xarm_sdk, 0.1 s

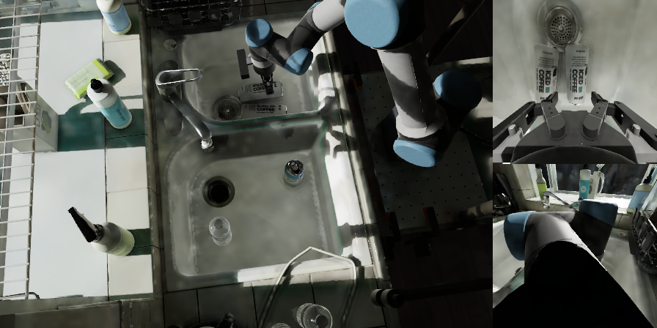R 437 -254 99, -14 -1 -99, 2 -100 0, 70. Camera 596 414 1309, -4 -30 -95, -99 13 0
arm.set_servo_cartesian([436.6, -254.1, 99.3, 179.8, 8.1, 1.2])
arm.set_gripper_position(699)

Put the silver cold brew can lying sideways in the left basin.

arm.set_servo_cartesian([437.5, -257.3, 95.6, 179.7, 7.9, 1.4])
arm.set_gripper_position(698)
